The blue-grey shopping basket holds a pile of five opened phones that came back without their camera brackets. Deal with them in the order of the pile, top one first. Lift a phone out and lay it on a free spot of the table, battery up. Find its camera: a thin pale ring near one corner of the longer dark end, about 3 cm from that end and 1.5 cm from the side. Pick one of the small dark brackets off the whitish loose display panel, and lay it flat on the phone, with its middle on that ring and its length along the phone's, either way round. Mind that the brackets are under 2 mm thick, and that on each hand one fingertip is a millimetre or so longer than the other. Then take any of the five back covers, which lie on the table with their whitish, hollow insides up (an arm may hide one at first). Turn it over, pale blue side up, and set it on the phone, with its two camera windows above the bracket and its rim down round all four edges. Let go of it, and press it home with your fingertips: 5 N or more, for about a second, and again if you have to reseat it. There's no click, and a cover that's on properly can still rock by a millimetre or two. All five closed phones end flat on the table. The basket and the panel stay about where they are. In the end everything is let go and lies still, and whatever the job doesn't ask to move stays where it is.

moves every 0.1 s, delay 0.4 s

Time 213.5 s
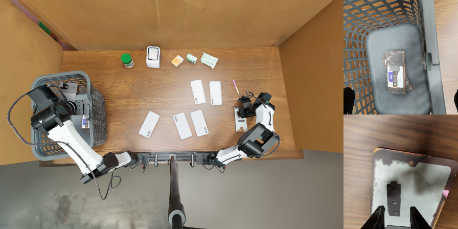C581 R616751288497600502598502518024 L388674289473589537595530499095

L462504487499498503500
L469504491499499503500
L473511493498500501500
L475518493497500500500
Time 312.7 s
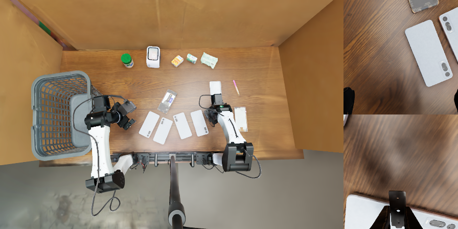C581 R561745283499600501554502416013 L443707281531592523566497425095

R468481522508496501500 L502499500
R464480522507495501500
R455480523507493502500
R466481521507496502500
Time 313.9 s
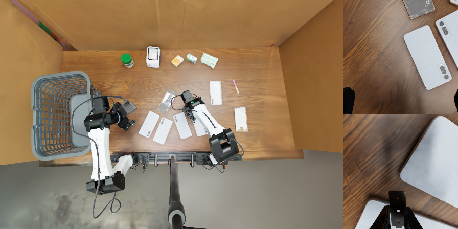C581 R529745288501600499573499432013 L444705281533591526564498423095

R460481517506494505500
R456480517505494505500
R447480517505492505500
R458481514505494506500
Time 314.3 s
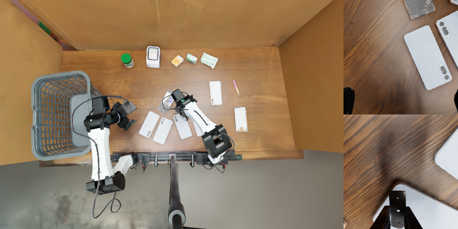C581 R518745290501600498579498438013 L444705281533591526564498423095

R460483514505494506500
R461484514504495506500
R460485515505494506500
R466491511504495506500
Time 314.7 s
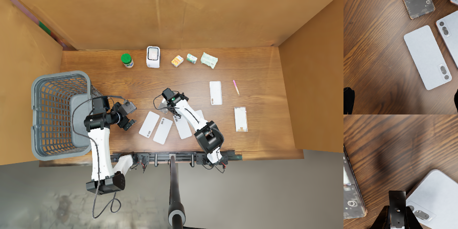C581 R506745292502600497583497445013 L444705281533591526564498423095

R473493510504496505500
R478493510504497505500
R481492510505498506500
R483490511506498506500
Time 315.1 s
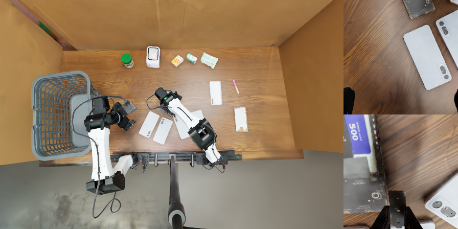C581 R498747294501600497586498449013 L444705280533591526564498423095

R484490511506499506500
R487492508504499505500
R488495507504499505500
R489496506504499504500
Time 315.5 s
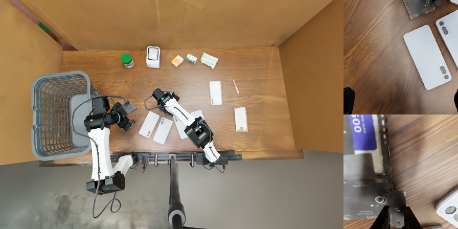C581 R495751293502600496587496451013 L444705280533591526564498423095

R491494504503499504500
R491492504503499503500
R491490505503499504500
R490489505503499504500
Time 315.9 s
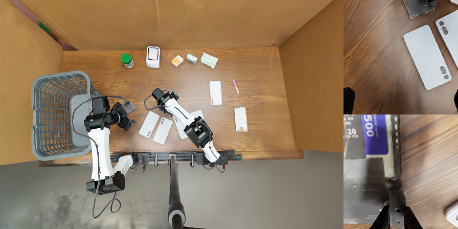C581 R494752295500600498587499451013 L444705280533591526564498423095

R490489505503499504500
R490489505503499504500
R491489505503499504500
R492489505503499503500
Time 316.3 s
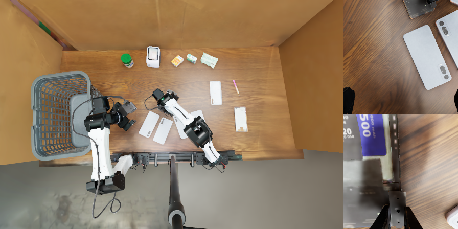C581 R494754295500600498587499451013 L444705280533591526564498423095

R493489505503499503500
R494489505503499503500
R495490505503499503500
R496490505502500502500
R497491504
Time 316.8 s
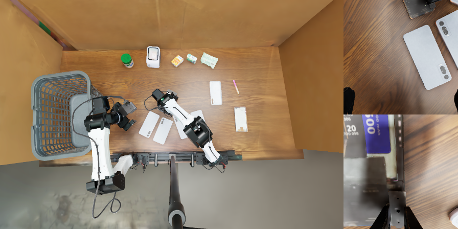C581 R493754294499600498587500451013 L444705280533591526564498423095

R498492502
R501496499
R502498499
R502500499
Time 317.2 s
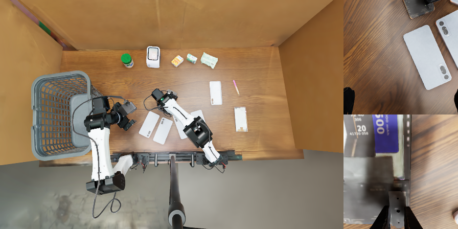C581 R492753296498600500588502452013 L444705280533591526564498423095

hold
hold
R502503499
R502505499499500499500
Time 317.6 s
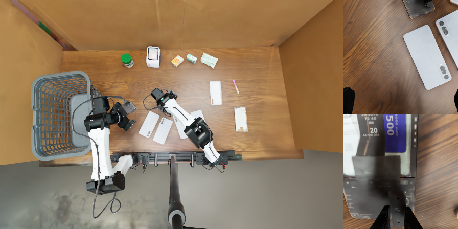C581 R491751296496600501588504452013 L444705280533591526564498423095

R503508498498500498500
R503510498498500498500
R503511499498500498500
R502512499498500498500
R503513498498500497500
R503514498498500497500
R503514499498500497500
R503514498498500497500
R503514499498500497500
R503514499498500497500
R503514499498500497500
R502514499498500498500
R503511499
R502506499
R501503500
R501502500
R501502500
hold
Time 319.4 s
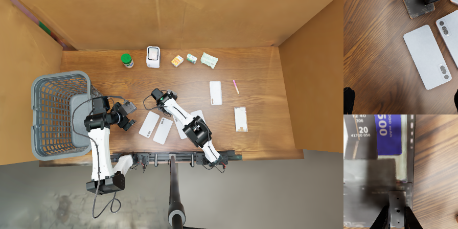C581 R492754296498600499588501452013 L444705280533591526564498423095

hold
hold
R501501500500500499514
R501501500500500499508
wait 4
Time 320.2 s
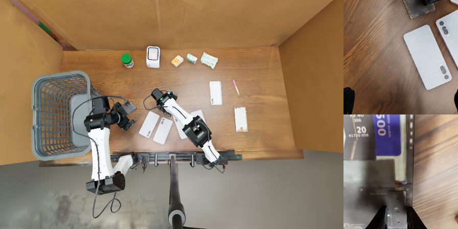C581 R492754296499600498588500452021 L444705280533591526564498423095

hold
R499493502501500501500
R498485503503500503500
R496478505505500504500
R494471506506500505500
R495471506506500505500
R495472506505500505500
R495474505505500505500
R495476504504500505500
